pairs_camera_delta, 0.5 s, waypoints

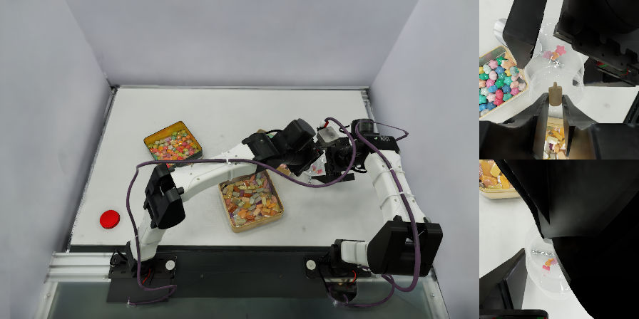R 236 14 893, -32 16 93, -14 -98 12, 73. L 199 15 856, 68 5 74, 45 76 -46, 14. Camera 943, 1 -52 -86

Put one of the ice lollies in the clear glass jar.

R: position x=+0 y=+0 z=+0 rotation rx=+0.0 ry=-0.1 rz=+0.0 grip=-41 | L: position x=+8 y=-8 z=-9 rotation rx=+1.3 ry=+2.6 rz=-1.0 grip=-2
